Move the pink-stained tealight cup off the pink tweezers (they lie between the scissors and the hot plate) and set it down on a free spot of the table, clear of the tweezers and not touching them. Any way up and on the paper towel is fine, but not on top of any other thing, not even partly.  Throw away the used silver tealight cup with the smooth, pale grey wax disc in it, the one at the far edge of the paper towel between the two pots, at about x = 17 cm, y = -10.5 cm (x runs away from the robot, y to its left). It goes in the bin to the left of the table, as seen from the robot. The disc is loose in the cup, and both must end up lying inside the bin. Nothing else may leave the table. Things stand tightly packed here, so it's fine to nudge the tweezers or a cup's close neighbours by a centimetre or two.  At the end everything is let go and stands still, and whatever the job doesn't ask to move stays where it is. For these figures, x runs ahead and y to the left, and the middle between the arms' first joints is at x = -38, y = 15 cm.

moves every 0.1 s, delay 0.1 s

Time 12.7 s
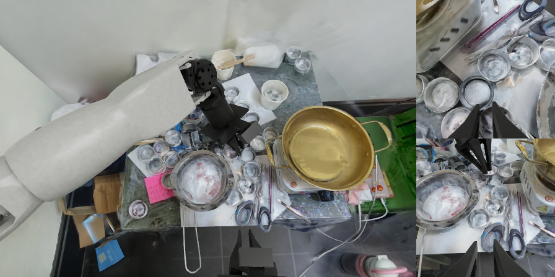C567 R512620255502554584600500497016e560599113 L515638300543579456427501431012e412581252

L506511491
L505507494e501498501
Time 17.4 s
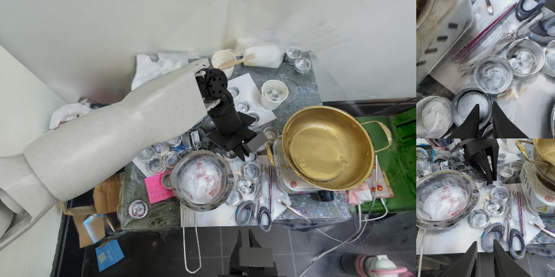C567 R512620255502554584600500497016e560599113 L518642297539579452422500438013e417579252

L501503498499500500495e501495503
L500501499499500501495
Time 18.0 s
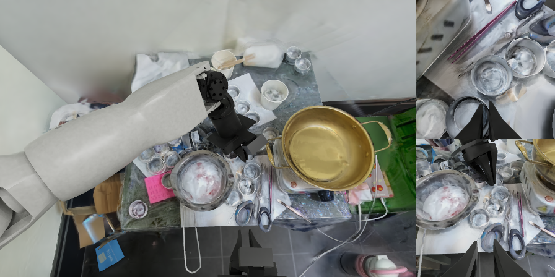C567 R512620255502554584600500497016e560599113 L518644296538578451422499437005e417578253

L500500500500500500495
L500500500500500500506
L501492499
L501483500
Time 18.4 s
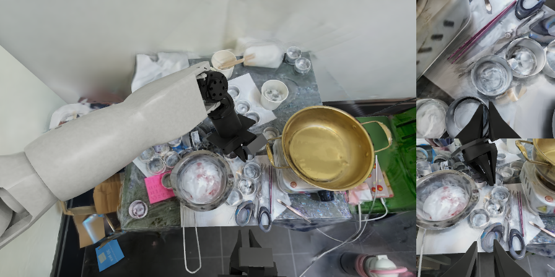C567 R512620255502554584600500497016e560599113 L518644296538578451422499438005e417578253

L499473502500495499500
L495468507499489498500
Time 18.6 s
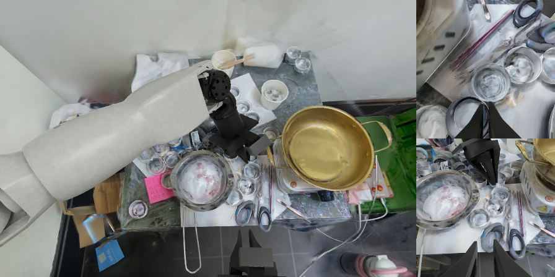C567 R512620255502554584600500497016e560599113 L519639295539578452423499436005e414577254

L491476509499488498500
L490486508499490500500
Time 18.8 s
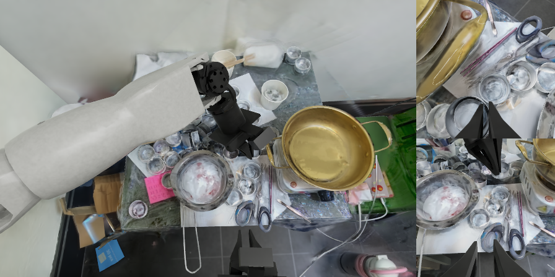C567 R512620255502554584600500497016e560599113 L519632297545577455429501430005e410577255

L493494504499494500500
L497495501499496499500
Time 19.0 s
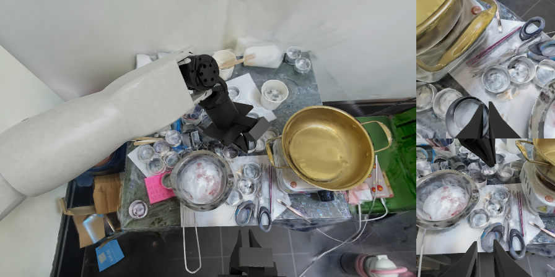C567 R512620255502554584600500497016e560599113 L517631298547577457432500426005e407577255

L500497500
hold
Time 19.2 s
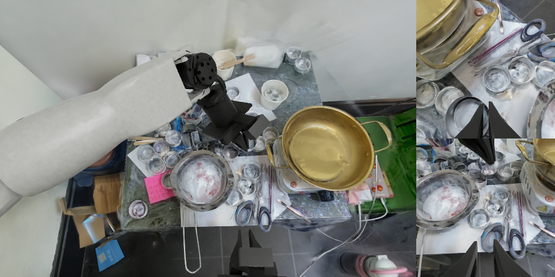C567 R512620255502554584600500497016e560599113 L517630298548577457433500426005e406577255

L498502500
L498502500
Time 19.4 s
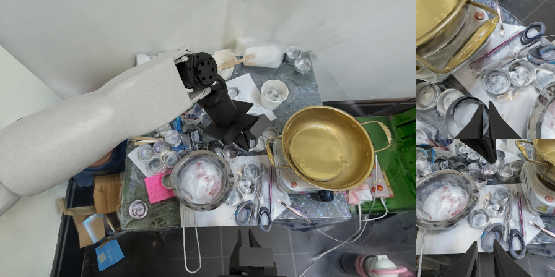C567 R512620255502554584600500497016e560599113 L517629298548577457433500426005e406577255

L498502500
L498501500
hold
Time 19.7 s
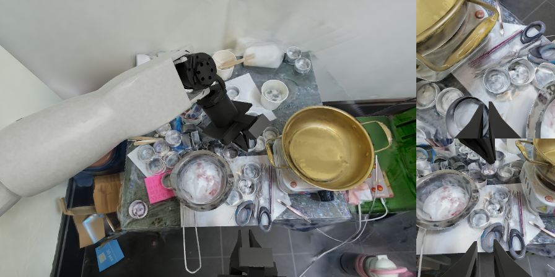C567 R512620255502554584600500497016e560599113 L517630298548577457434500425005e406577255

hold
hold
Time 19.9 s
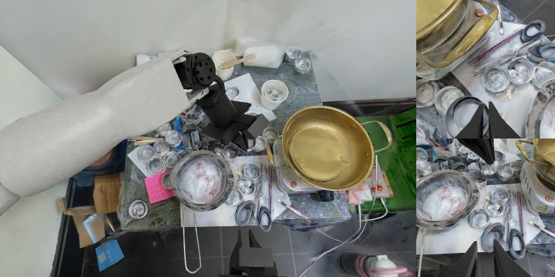C567 R512620255502554584600500497016e560599113 L517630298548577457434500425005e405577255

hold
L500498502500496499500
L499496503500492498500
L495493506500484496500
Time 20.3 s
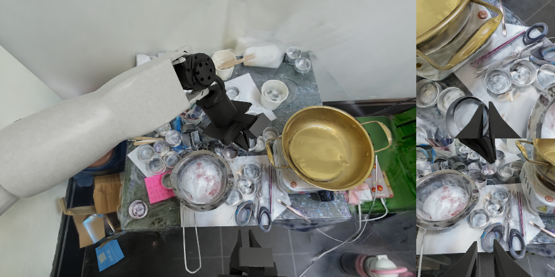C567 R512620255502554584600500497016e560599113 L518628299552576460438501422005e403578255

L491491508500478494500
L488491508499474493500
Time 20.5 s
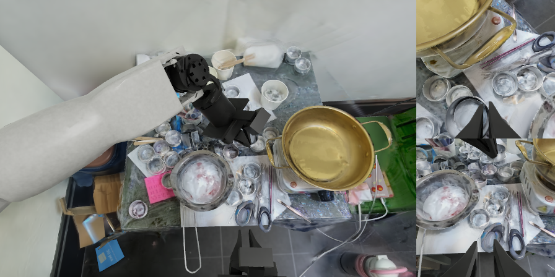C567 R512620255502554584600500497016e560599113 L518625301561573470452505413005e397581253

L487493507499473493500
L489494505499474492500
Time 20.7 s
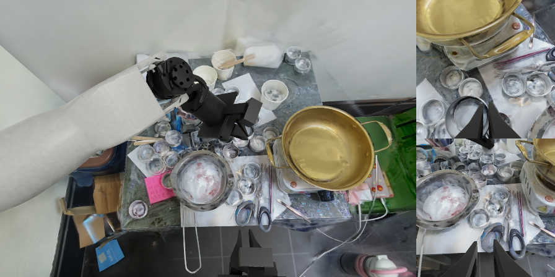C567 R512620255502554584600500497016e560599113 L515623305570570484471507404005e391586249

L491493504499474492500
L492493503498474492500
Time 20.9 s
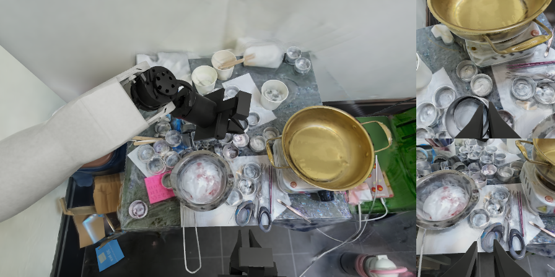C567 R512620255502554584600500497016e560599113 L514621307575566495486508401005e387590244

L492492501498474492500
L490493501499474492500e504539455
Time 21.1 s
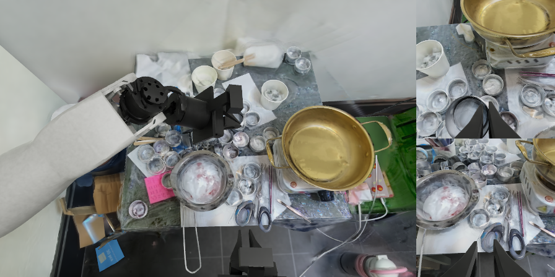C567 R512620255502554584600500497016e560599113 L512618309578562510506508401005e384597238

L488494501499473492500e511539452
L484493503499471492500e516539448
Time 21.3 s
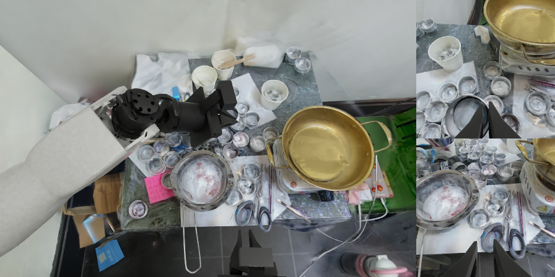C567 R512620255502554584600500497016e560599113 L508616312577558527528507404005e385605229

L481492502499469492500e522538444
L471492502499468491500e524537440
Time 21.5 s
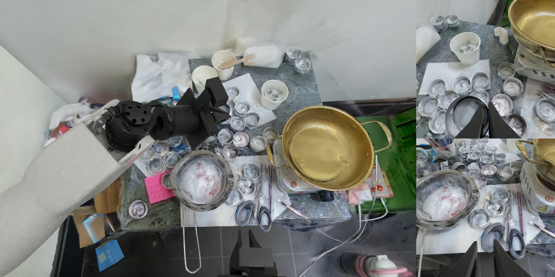C567 R512620255502554584600500497016e560599113 L506615313574555538541507409005e386609223

L462494503499466492500e527534437
L444498503499466493500e520530436
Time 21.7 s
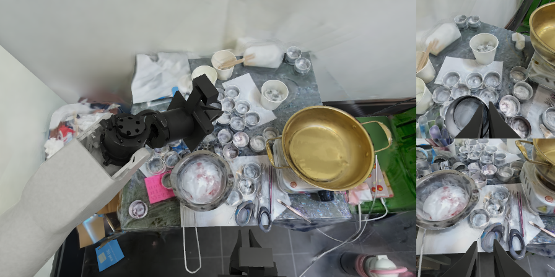C567 R512620255502554584600500497016e560599113 L501613315569552551557505418005e389615214

L430501502499466494500e516526436
L419505501499468496500e506521441
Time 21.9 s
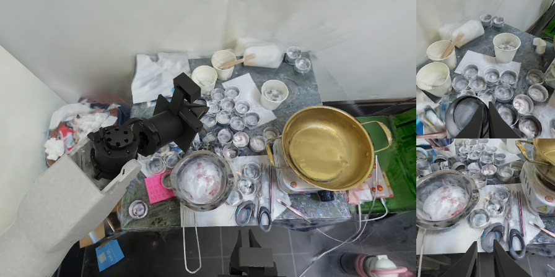C567 R512620255502554584600500497016e560599113 L490611317558549566574502433005e392620203

L413508501498471498500e500516447
L414510500498474499500e497511455
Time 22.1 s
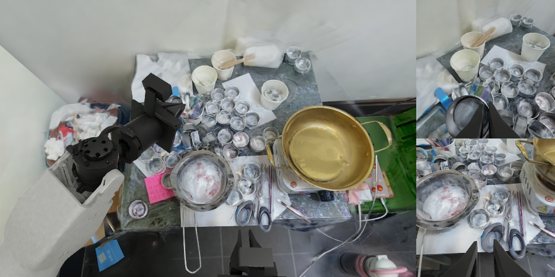C567 R512620255502554584600500497016e560599113 L473612319544548576586501450005e392623193

L423509499499478500500
L435513499498482500500
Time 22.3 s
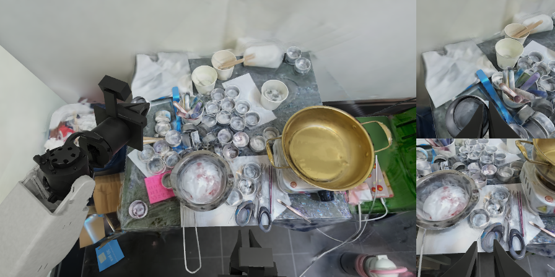C567 R512620255502554584600500497016e560599113 L459613320532549581593501462005e391625187

L438515502498483499500
L438524506497483499500
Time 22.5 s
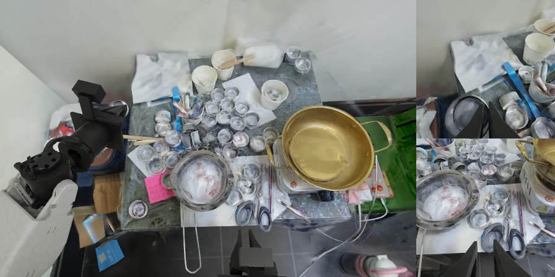C567 R512620255502554584600500497016e560599113 L442616321519550584597501477005e391626181

L442532506495484499500
L450544508493487499500e496500495
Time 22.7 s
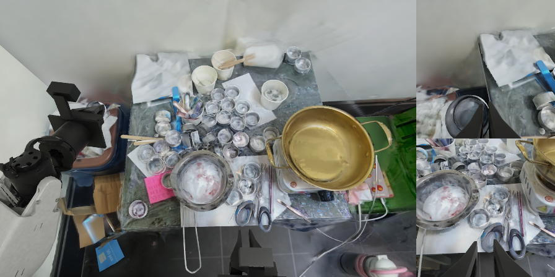C567 R512620255502554584600500497016e560599113 L428621323509552585599500489005e391626179

L456550509492489499500e493499501
L458555511491491500500
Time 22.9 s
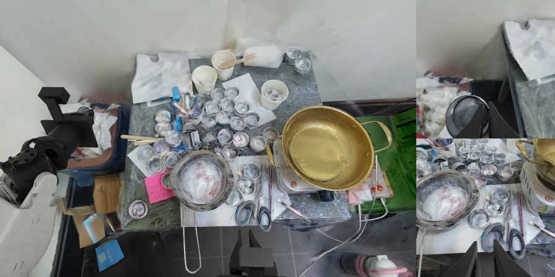C567 R512620255502554584600500497016e560599113 L421632324504557582600498496005e391626178

L456556513491491501500
L460557513491491500500
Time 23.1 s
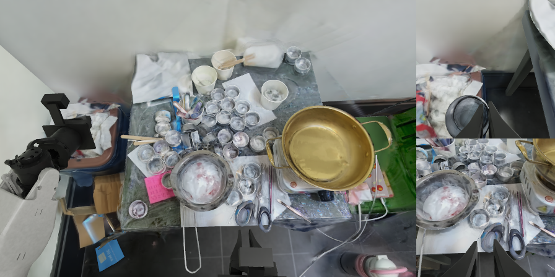C567 R512620255502554584600500497016e560599113 L413641326499562579600499502005e390626179

L463555514491492499500
L467552514492493499500e494496520
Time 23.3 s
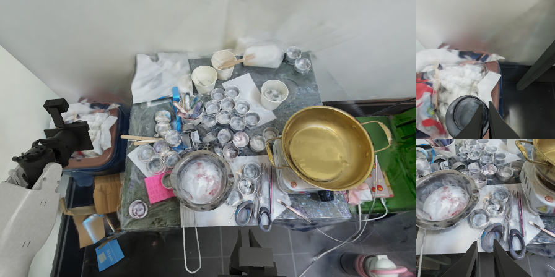C567 R512620255502554584600500497016e560599113 L405653328494567574600500508005e390626181

L471550514493494499500e493495522
L480543513495496500500
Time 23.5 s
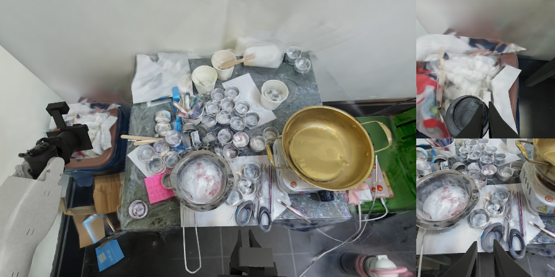C567 R512620255502554584600500497016e560599113 L398667331491572568599500514005e389625186

L486539511496498500500
L494530509497500499500
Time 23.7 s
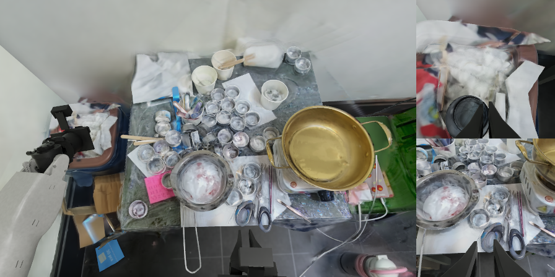C567 R512620255502554584600500497016e560599113 L395673332489574566599500516005e388624188

L496522509
L497513507499500500500
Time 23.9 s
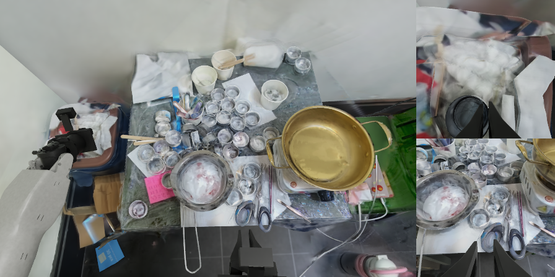C567 R512620255502554584600500497016e560599113 L394680333490576564599500516005e388623191

L498506506
L500501504
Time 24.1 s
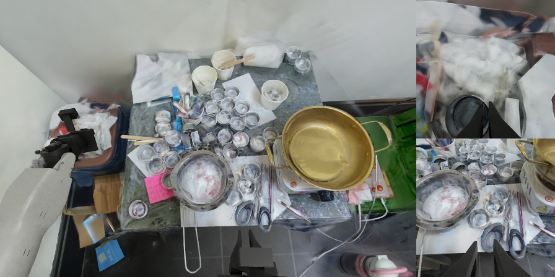C567 R512620255502554584600500497016e560599113 L393682334489576564599500516005e388623193

L501499503e495499503
L501498503e495499502
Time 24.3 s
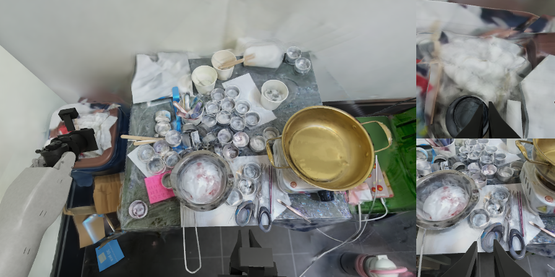C567 R512620255502554584600500497016e560599113 L393682334490576564599500516005e388623193

L498498503
L497497503
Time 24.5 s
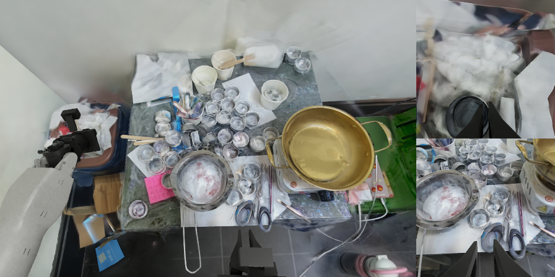C567 R512620255502554584600500497016e560599113 L395683334491577564599500515005e387623193

L498497503
L500498502
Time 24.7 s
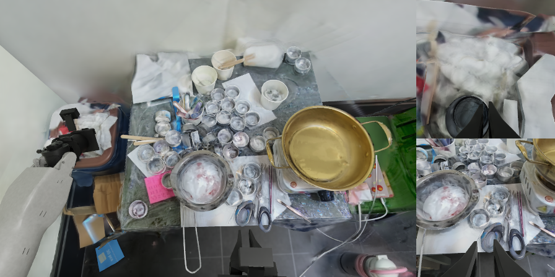C567 R512620255502554584600500497016e560599113 L394682334490576564599500516005e387623193

L500499502
hold
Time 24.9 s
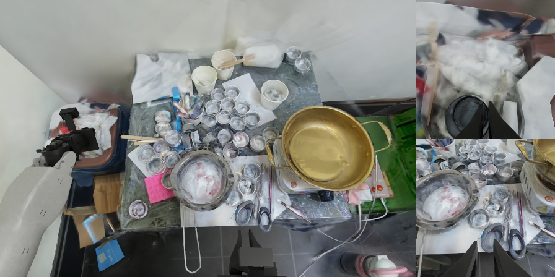C567 R512620255502554584600500497016e560599113 L394682335490576564599500516005e387623193

hold
hold
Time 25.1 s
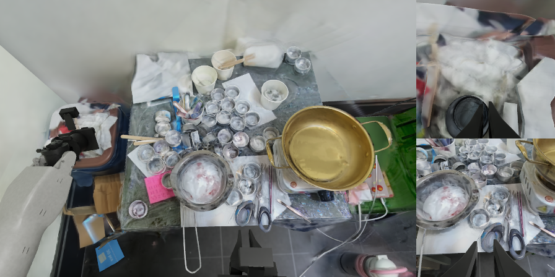C567 R512620255502554584600500497016e560599113 L394682335490576564599500516005e387623194

hold
L500500500500500500514
L500500500500500500513
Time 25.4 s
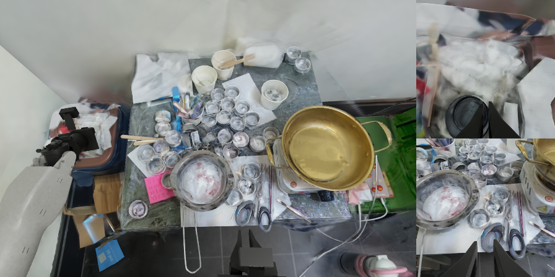C567 R512620255502554584600500497016e560599113 L394682335490576564599500516007e387623194

L500500500500500500508
hold
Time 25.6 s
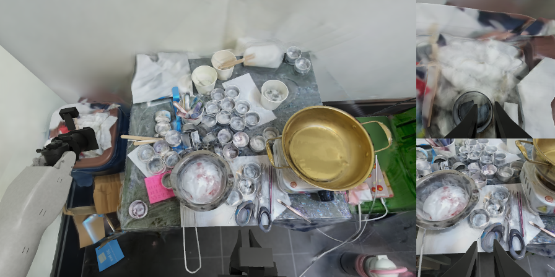C567 R512620255502554584600500497016e560599113 L394682335490576564599500516017e387623194

hold
hold
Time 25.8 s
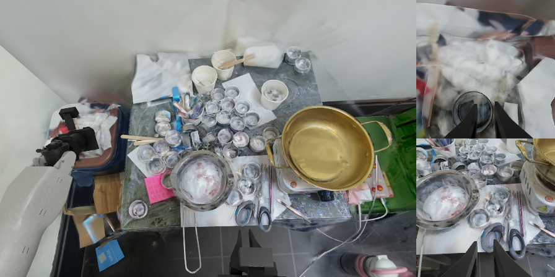C567 R512620255502554584600500497016e560599113 L394682335490576564599500516017e387623193

L502490496501500500500
L504481492503500501500
L507468488505500501500
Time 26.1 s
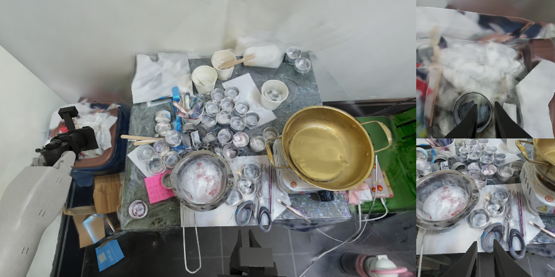C567 R512620255502554584600500497016e560599113 L394677335489574567599500516017e387623192

L508465481505500501500
L508471481504500501500
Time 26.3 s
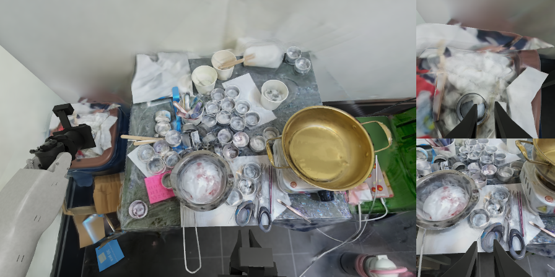C567 R512620255502554584600500497016e560599113 L395671333489572569599500516017e387624189

L507478485503500501500
L505488490e493501489
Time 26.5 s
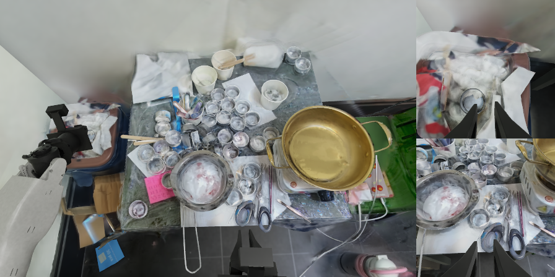C567 R512620255502554584600500497016e560599113 L396664330488569572599500516017e387625184

L503494493501501500500e491500494
L501498497
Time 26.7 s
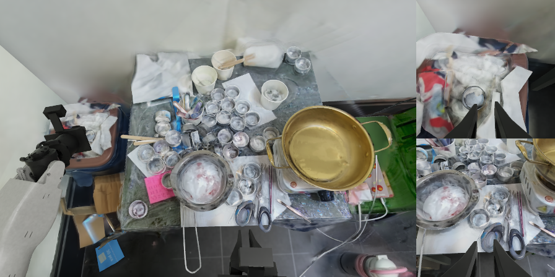C567 R512620255502554584600500497016e560599113 L398663329489569572599500515017e385625183

L497500498
L499501498
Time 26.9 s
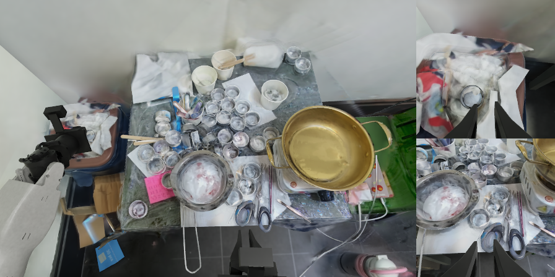C567 R512620255502554584600500497016e560599113 L397663329489568572599500515017e385625183

L500501498
L501501498
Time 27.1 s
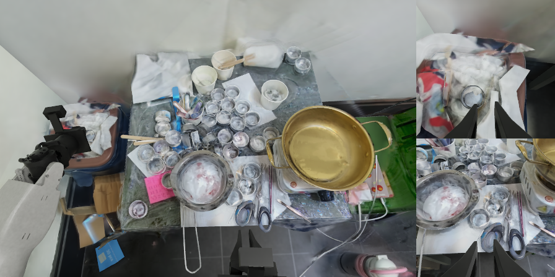C567 R512620255502554584600500497016e560599113 L397663328489568572599500515017e384625182

hold
hold
